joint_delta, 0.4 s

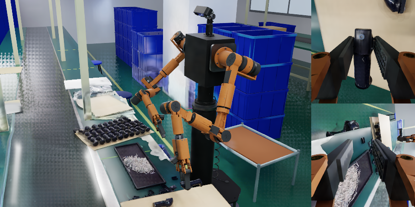R joints 138 -88 -143 -70 86 59 -131, 355 174 146, -8 88 -48, 22 48 85, 29. L joints -113 -71 94 -101 5 122 7, 445 672 152, 0 40 -92, 0 -92 -40, 28. Camera 940 1679 915, -32 -88 -34, -94 34 0

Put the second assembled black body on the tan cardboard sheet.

R500500500500500500500502 L510499497518504474499487
